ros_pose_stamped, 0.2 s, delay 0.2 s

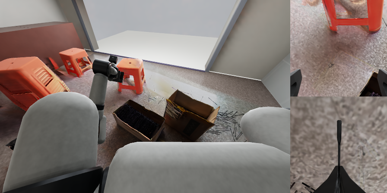R 34 -502 74, 0 3 -100, 100 3 0, 2. L 596 273 429, 74 11 -66, -4 -98 -21, 89. Base. Camera 63 60 774, 71 1 -71, 0 -100 0
right_pose: {position: {x: 0.0344, y: -0.5015, z: 0.0744}, orientation: {x: -0.697, y: -0.716, z: -0.012, w: 0.010}}
right_gripper: {position: 0.0017}
left_pose: {position: {x: 0.5961, y: 0.2729, z: 0.4289}, orientation: {x: -0.909, y: 0.060, z: -0.402, w: 0.089}}
left_gripper: {position: 0.0890}
base: {forward: 0.0000, left: 0.0000, turn_left: 0.000}

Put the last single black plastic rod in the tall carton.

right_pose: {position: {x: 0.0745, y: -0.4871, z: 0.1141}, orientation: {x: -0.738, y: -0.673, z: -0.033, w: 0.036}}
right_gripper: {position: 0.0000}
left_pose: {position: {x: 0.5962, y: 0.2728, z: 0.4288}, orientation: {x: -0.909, y: 0.060, z: -0.402, w: 0.090}}
left_gripper: {position: 0.0889}
